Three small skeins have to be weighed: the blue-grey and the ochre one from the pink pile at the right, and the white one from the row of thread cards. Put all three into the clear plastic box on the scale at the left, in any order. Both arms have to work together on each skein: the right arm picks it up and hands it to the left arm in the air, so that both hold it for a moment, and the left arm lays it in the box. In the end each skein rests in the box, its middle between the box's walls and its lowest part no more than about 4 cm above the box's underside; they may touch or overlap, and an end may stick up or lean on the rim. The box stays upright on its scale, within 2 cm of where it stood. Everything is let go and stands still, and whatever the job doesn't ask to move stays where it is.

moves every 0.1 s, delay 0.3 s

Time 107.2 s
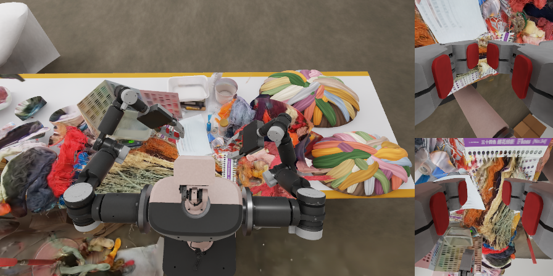C563 R535809388455589505492502400057e593762344 L466801407557582491582443496018e392734361

R512506495501500495500 L491501503503504502500
R512506495501500495500 L492501503503504502500
R511506496500501496500 L492501503502504502500
R507504497 L494500502501502501500
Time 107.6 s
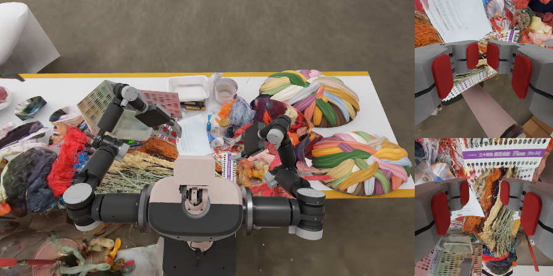C563 R540812386461592506491503400055e594763343 L463801408553584490583446488018e392729362

R508504497500501497495 L495500502501503501500
R511506496500501496495 L493501503502504502500
R511506495500500496500 L491501503502504503500e505492501
R511506495500501496500 L491501503503504502500
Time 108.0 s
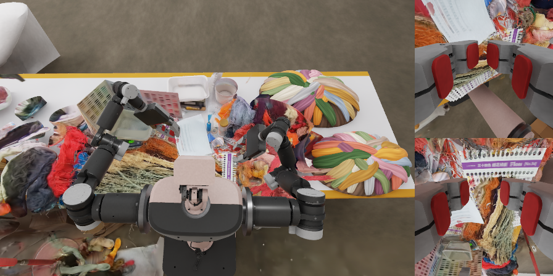C563 R544814385465594506490503401051e594764343 L460802409551585489584448484018e393727363

R512507496500501495500 L492500502503504502500e502493500
R512507496500501495500 L491501503502504502500
R511507495500501496500 L491501503502504502500e507482501
R507504497 L495500502501503501500
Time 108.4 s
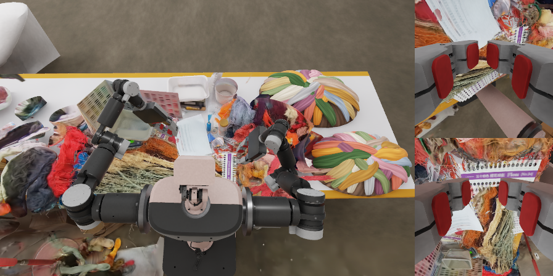C563 R549816383471596507489504401050e595765342 L457802411548587490584451476018e395722363

R507505497500500497500e495504496 L495501502501503501500
R510507496500500496500e495505495 L493500503502503502500
R509508495500500497500 L491501503502504502500
R510508496501501497500 L491501503502505502500
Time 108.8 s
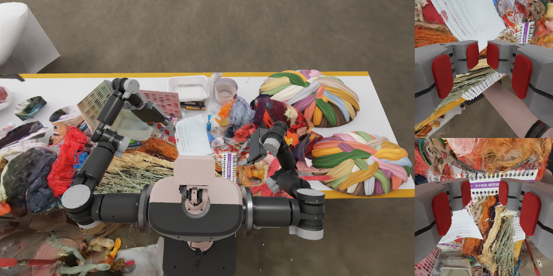C563 R554819381478597507487504401050e595766341 L452803411545589489584454470018e396717363

R511508496500501496500 L491501503502504502500
R511508495500501496500 L491501503502504502500
R511508495500501496500 L491501504502505502500
R507505497 L495501503501503501500
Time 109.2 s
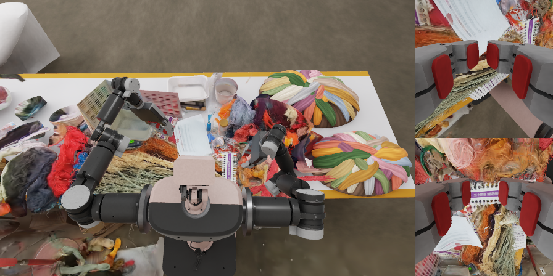C563 R557822379482598508488505401050e595768339 L450803412542590491583457464018e397715363

R507505497500500497500 L494501502500503501500
R510507496500500496500 L492501503501504502500
R511509496500501496500 L491501504501505503500
R511509496500501496500 L491501503501505502500
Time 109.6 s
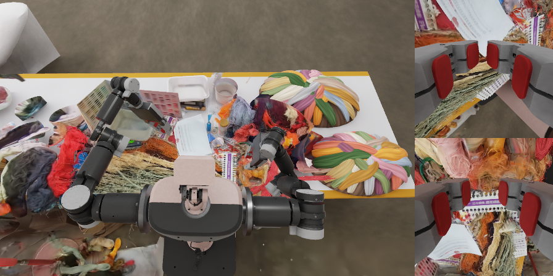C563 R561825378487599507487506401050e595769338 L447804414540591492582460459018e396715363

R511508495500501496500 L491502503500505502500
R510508495500501496500 L491502504500505502500
R510509495500500496500 L491501504501505502500
R507506497 L494500503500503502500
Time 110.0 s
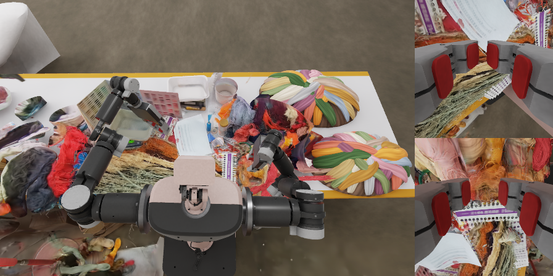C563 R566829376494600508486507401050e597771336 L443804415537593493580465452018e396715363

R508506497500501498500 L495501503499503502500
R510507496500501497500 L492501503502504502500
R506505497 L495500502502502501500
R502501499
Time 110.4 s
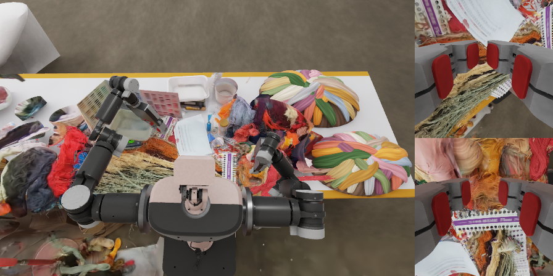C563 R569831374498600507486507401050e598772335 L440805416535594494579467448018e395715363

R500500500e495502498 Le503496500
Re495502498 Le506491500
Le507490500
Le508490500
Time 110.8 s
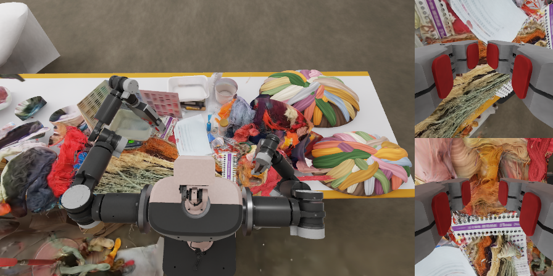C563 R572833373500600508486508401050e598773334 L438805417533594496578470445018e394717363

Le508491500
Le508491500
Le507490500
Le507490500
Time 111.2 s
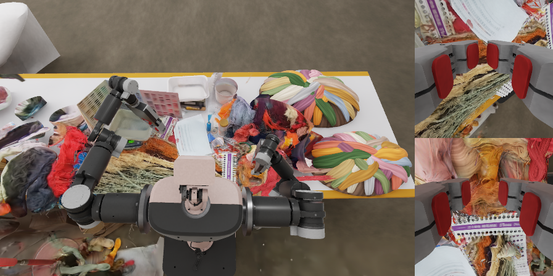C563 R571833373500600508486508401050e597773333 L438805417533594495578470445018e393717363

Le508491500
Le508491500
Le508490500
Le508491500
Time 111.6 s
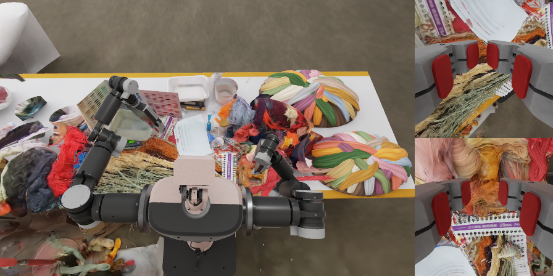C563 R571833373500600508486508401050e597773333 L438805417533594495578470445018e393717363

Le508491500
Le508490500
Le508490500
Le508491500
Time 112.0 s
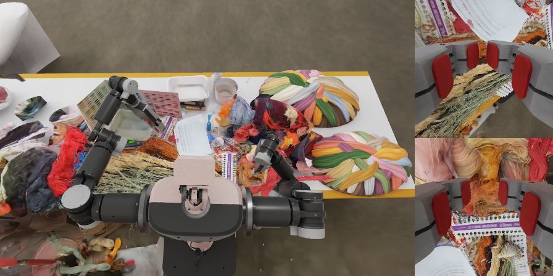C563 R571833373500600508486508401050e597773333 L438805417533594496578470445018e393717363

Le508490500
Le508490500
Le508491500
Le508490500
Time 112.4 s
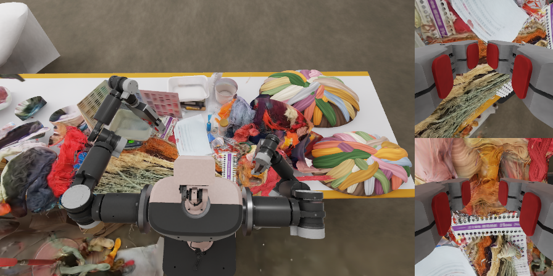C563 R571833373500600508486508401050e597773333 L438805417533594495578470445018e393717363

Le508490500
Le508491500
Le508490500
Le508490500
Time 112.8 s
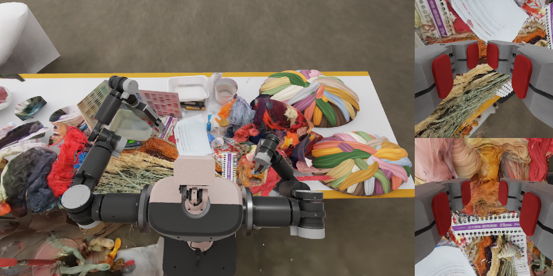C563 R571833373500600508486508401050e597773333 L438805417533594495578470445018e393717363

Le508490500
Le508490500
R503505499501500499500 Le506491500
R505510499501501497500 Le506490500
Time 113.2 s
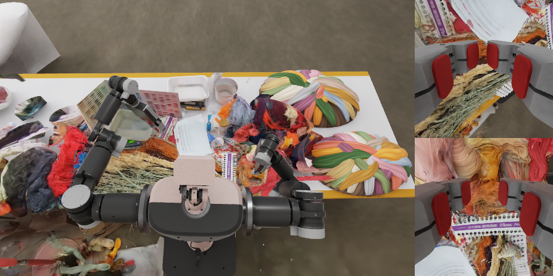C563 R571833373500600508486508401050e598774333 L438805417533594495578470445018e393717363

R507513498501501497500 Le507491500
R507513497501500498500 Le508491500
R508513497501500497500 Le508491500
R507513497501501497500 Le508491500
R507513497501501498500e498508488 Le508492500
